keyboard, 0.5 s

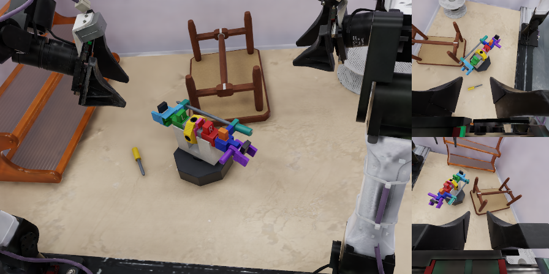R 114 449 623, -92 20 33, 28 -25 93, 42. L -238 449 576, 87 50 6, 6 1 -100, 71. Camera 701, -12 73 68, 99 16 0

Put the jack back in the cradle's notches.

L> x1
